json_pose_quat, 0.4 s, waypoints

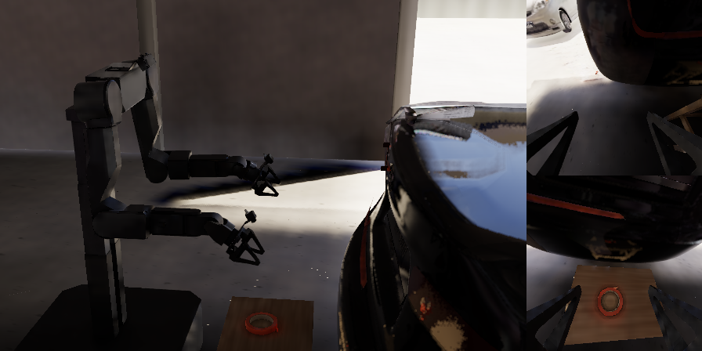R 606 -275 735, 83 -9 -54, -1 -99 15, 99. L 611 269 748, 85 8 -52, 2 -99 -13, 99. Base. Camera 804 -1892 1590, -11 93 -34, 99 11 0
{"right": {"position": [0.606, -0.275, 0.735], "rotation": [0.071, 0.878, 0.032, 0.472], "gripper": 0.099}, "left": {"position": [0.611, 0.269, 0.748], "rotation": [0.060, -0.870, 0.022, -0.488], "gripper": 0.099}, "base": [0.000, 0.000, 0.000]}

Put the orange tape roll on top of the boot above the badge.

{"base": [0.016, 0.012, -0.001]}
